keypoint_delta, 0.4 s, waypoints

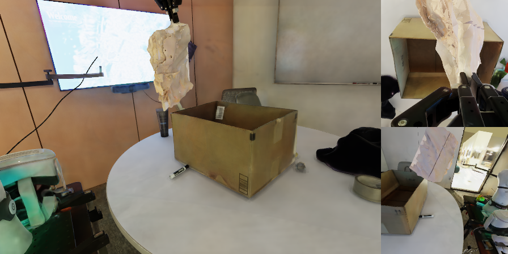R -43 -153 661, 19 96 22, -70 -2 71, 9. Camera 462, -2 30 95, 100 6 0

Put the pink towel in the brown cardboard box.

R544524670519487529532487517
